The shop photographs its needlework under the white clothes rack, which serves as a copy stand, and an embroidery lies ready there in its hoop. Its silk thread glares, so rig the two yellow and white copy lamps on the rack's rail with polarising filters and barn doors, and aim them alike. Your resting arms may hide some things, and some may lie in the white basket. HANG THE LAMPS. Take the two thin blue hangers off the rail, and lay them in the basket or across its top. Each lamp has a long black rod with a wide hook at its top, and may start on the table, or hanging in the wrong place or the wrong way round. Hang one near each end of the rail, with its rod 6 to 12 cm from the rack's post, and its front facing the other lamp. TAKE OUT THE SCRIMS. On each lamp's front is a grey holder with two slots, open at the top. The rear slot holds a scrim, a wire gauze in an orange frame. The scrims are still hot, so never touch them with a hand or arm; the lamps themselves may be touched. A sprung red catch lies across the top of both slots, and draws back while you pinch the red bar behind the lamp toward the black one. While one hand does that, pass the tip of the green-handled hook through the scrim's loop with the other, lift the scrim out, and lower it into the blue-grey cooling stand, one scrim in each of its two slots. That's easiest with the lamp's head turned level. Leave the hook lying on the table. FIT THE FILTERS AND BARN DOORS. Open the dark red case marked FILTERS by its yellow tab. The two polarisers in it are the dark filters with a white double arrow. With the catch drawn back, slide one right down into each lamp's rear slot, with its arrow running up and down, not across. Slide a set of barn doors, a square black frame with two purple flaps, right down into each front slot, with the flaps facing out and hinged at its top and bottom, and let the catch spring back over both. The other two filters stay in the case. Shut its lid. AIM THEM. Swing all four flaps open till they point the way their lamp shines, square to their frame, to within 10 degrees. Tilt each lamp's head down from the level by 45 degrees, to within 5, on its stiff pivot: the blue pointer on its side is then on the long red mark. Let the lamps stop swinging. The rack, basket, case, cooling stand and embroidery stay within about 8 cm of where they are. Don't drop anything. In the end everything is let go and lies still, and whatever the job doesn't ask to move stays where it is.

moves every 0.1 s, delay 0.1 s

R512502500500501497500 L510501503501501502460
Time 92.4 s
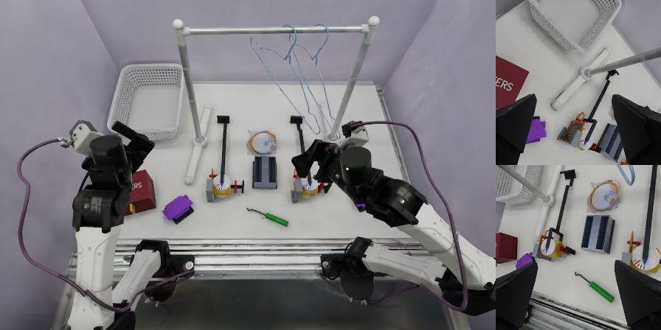C560 R542667351464540585588545516086 L426662357470539587569446548086

R525503500499502495500 L521502507502502503460
R537505502499503492500 L532499511505504506469
R543506501499503490500 L533494513507501507500
R539506500499502489500 L527487515510497508500
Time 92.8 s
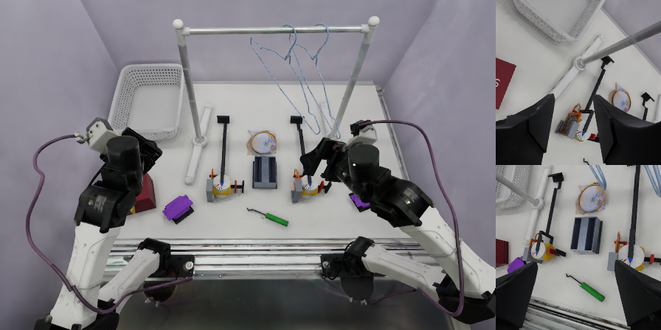C560 R553668353472542586591541509086 L438664359480538590577450538044

R537510499498501488500 L525481516513496508500
R537513500497500487500 L524478517515496509500
R540514500497500487500 L525476516516497509500
R528511499498498490500 L515480512513496506500
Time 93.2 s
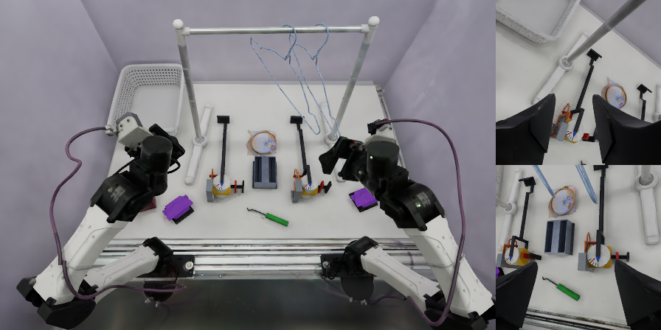C560 R567671354484547587595532500086 L450661363483528594584454529044

R525508498498497490500 L517480513512497507500
R524505499499496490500 L521481514511498507500
R533504502500498489500 L530481515512500509500
R526502501501498491500 L524484511510500507500
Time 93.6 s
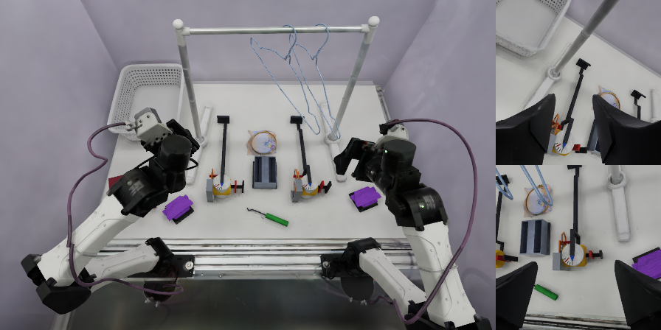C560 R578674354493551586597524494086 L460657367485519597588458522044

R524502503500496491500 L523485512510500507500
R524502506500495491500 L524482512510500507500
R534503509500498490500 L531479515511502508500
R526500508501498492500 L526484511509501507500
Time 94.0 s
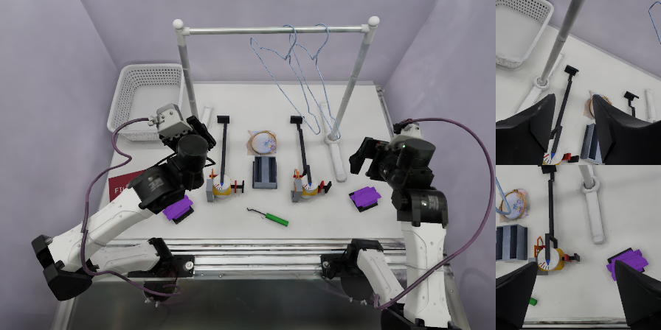C560 R590675355502551586598517488086 L470655370488511599592463515044

R521500508501496491500 L526482511509502506500
R520498508502495491500 L526478510510503505500
R530497508503498490500 L533475512511505505500
R528496508504499491500 L529477511510504504500
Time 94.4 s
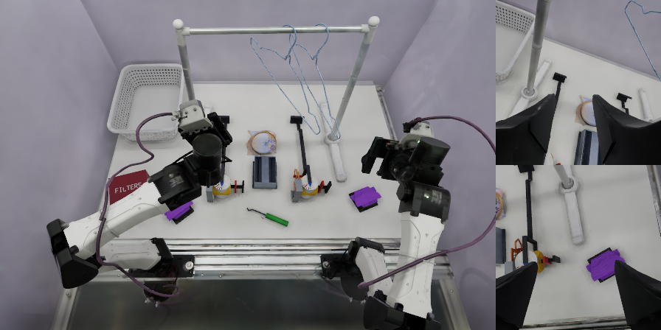C560 R598677355507554584598510485086 L481652374493503600595469508044

R520493510505497491500 L532476511510505505500
R514490510505496492500 L534473511511506505500
R514487511505497492500 L539470512512507506500
R513488509505498493500 L533471510511506504500
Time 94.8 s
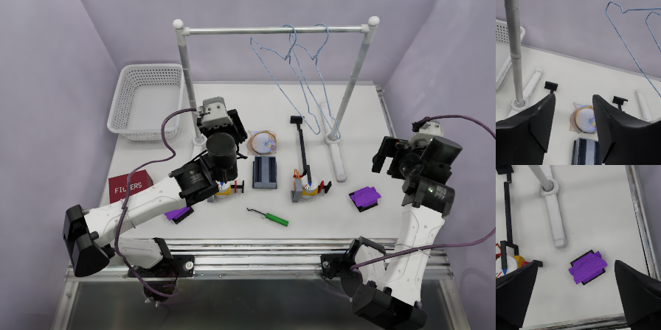C560 R605678357511555583599505484086 L491651377497497600597477502044

R508487508506498494500 L534469510511507504500
R503485507506497495500 L535467510512507504500
R500486507506497496500 L541465511513509504500
R500487506505497497500 L534470508511508503500
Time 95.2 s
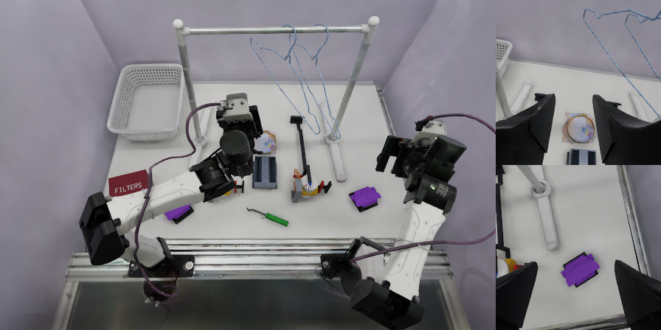C560 R607678357513554583598502483086 L503648381503490599598483495044

R500487506505497497500 L534472508511508505500
R500488505505497497500 L535470509511508505500
R500488505505498498500 L542466511513509505500
R499490504504498498500 L534472507510508504500
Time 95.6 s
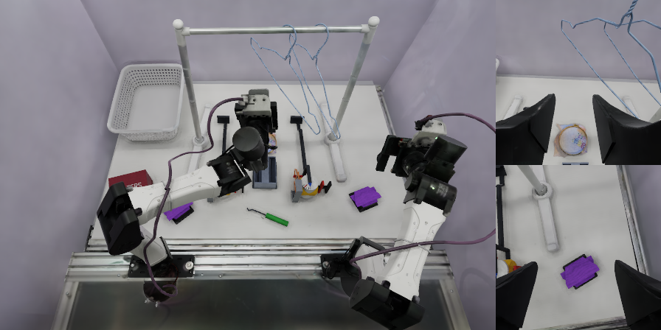C560 R607677358512552585599501485086 L514644385510484598599490488044

R500492502503499499500 L530474510510507505500
R500494501 L524473513509506504500
R500495500 L523470516510505503500
R500496499 L522474514509505503500
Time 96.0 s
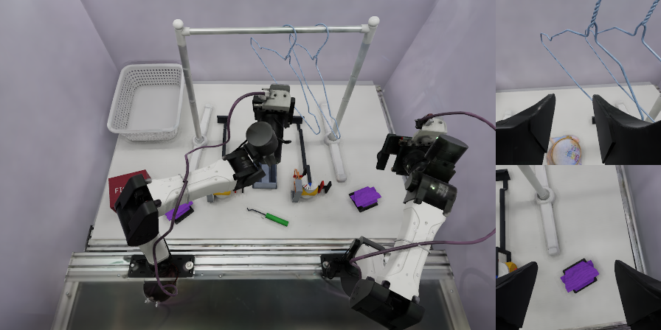C560 R607675359511550586599501486086 L523641388517479596598497482044

R500498499 L514479512508504503500
L507479513506503502500
L502478513506502500500
L500477513505502499500
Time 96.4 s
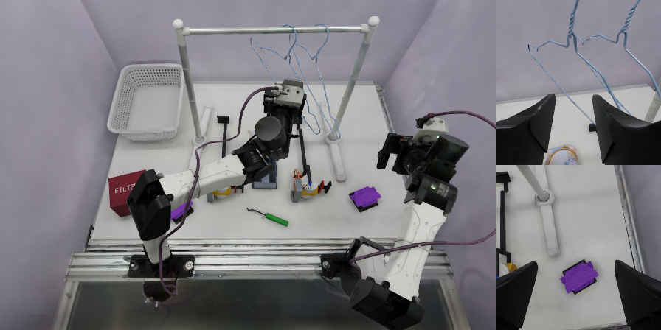C560 R607675359512550586599501486086 L528640391520477595598501480044

L500481512504501499500
L501485511503502500500
L502487511503502501500
L502489511
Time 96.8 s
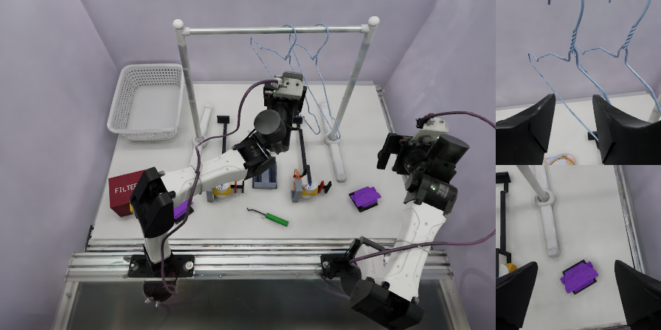C560 R607674359512549586599501486086 L528637394520475595598500479044

L501489509
L501490506
L500490504
L500489503
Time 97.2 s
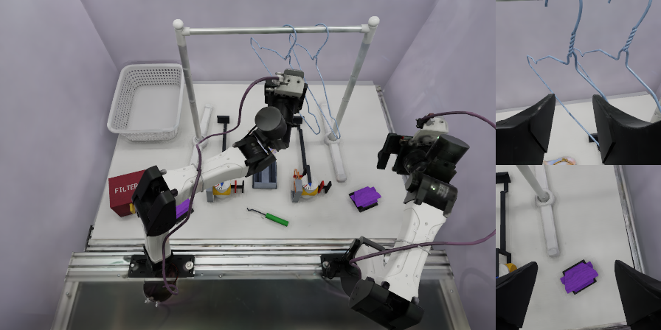C560 R607674359512549586599501486086 L528637395520475595598501479044

L499489503
L499489503
L499491503
L499495502
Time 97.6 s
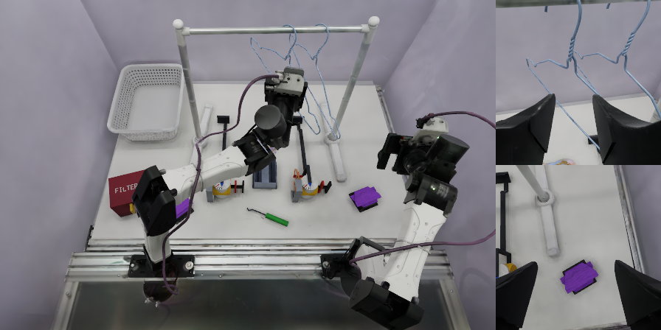C560 R607674359512549586599501486086 L528635396521473594598500478044

hold
hold
hold
hold
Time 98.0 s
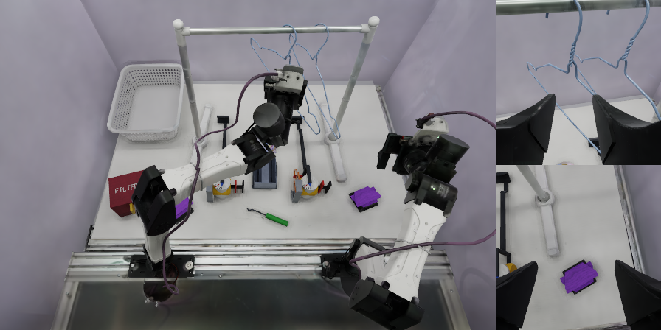C560 R607675359512549586599501486086 L528634396522473594597501478044

hold
L502500508
L504498517
L505496525
L505496527
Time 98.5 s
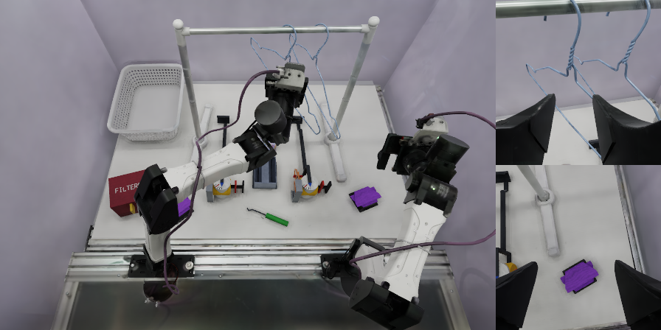C560 R607675359512550586599501486086 L529634400521472594598502479044

L504497523
L505497518
L505498511
L505497509499501497500
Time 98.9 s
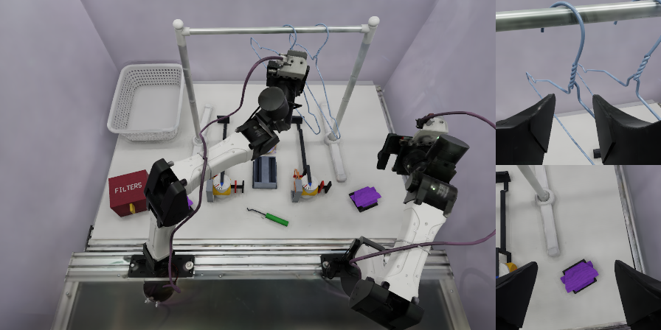C560 R607675359512550586599501486086 L530633407521473594598504480044

L504498507499501497500
L503497508499501497500
L502498509499501497500
L501497509499501497500
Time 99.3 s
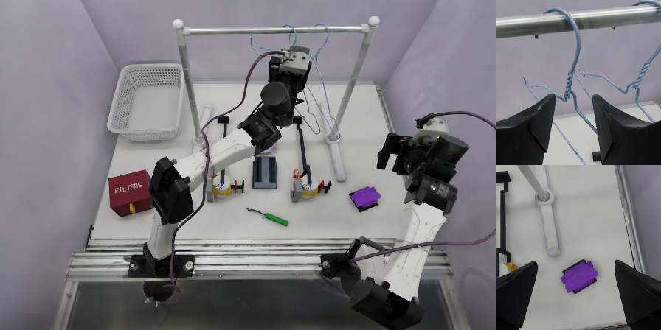C560 R607675359512550586599501486086 L531632409521473594598504479044

L502497509499501497500
L502498506499501497500
L502499503499501497500
L501500501499501497500
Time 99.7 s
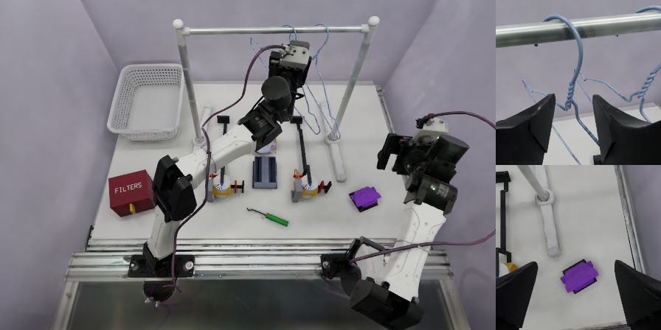C560 R607675359512550586599501486086 L531631412521474594598504479044

L501499500500501497500
L501499500500501496500
L500498500500501496500
L500499500500501497500
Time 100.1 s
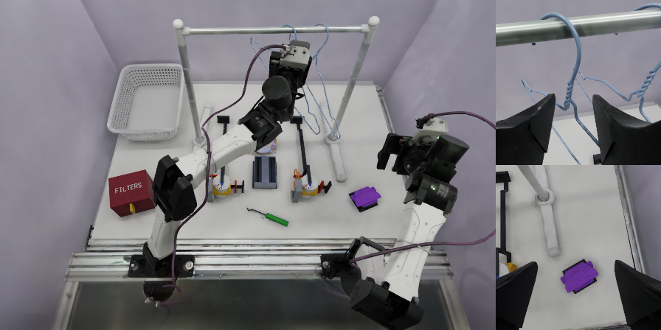C560 R607675359512550586599501486086 L532632412521474594598503479044

L500498500500500498460
L500499500500500498460
L500499500500500499469
L500500500500500499487
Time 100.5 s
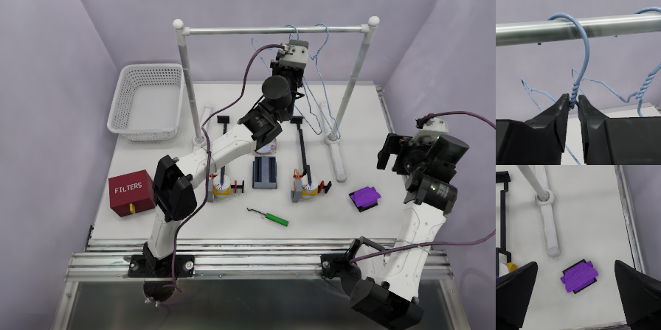C560 R607675359512550586599501486086 L532632412521474594598501478014

L499499500500500500487
L499499500500500500487
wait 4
L503493494500499501490
L506486489
L507476485
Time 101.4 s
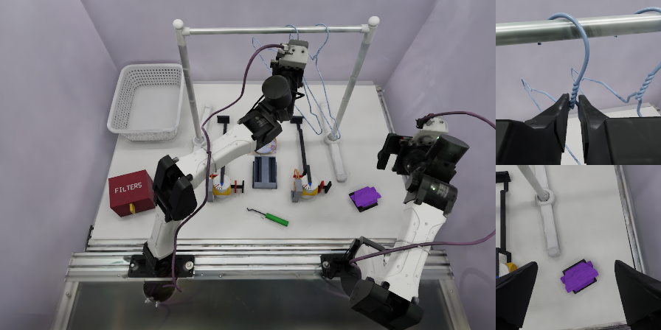C560 R607675359512550586599501486086 L532630412521474594598501478014

L508471483
L506474486
L504480492499499503490
L502495497498498505490
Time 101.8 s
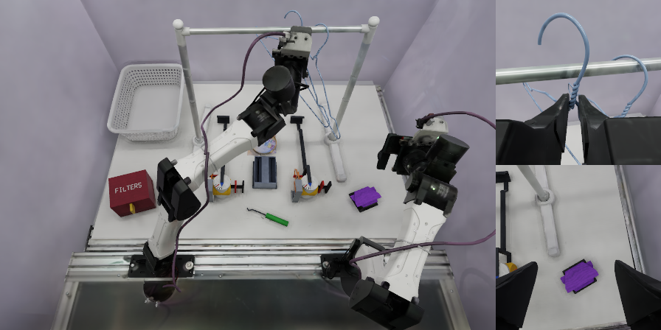C560 R607675359512550586599501486086 L533617408521470593597496477014

L504506500497498506490
L504512501497498506490
L504511500497498505490
L502508499498498504490
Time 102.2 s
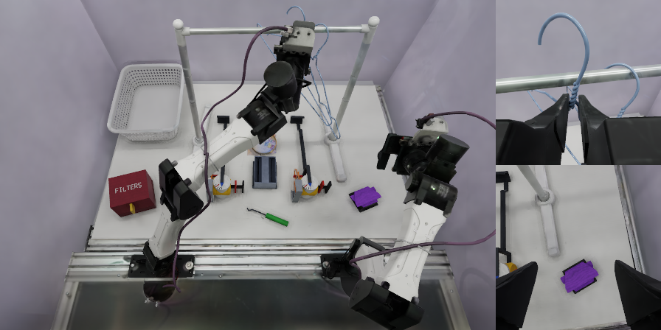C560 R607675359512550586599501486086 L534618408522472593597498477014

L501504498499498503490
L501502498
L501502498
hold
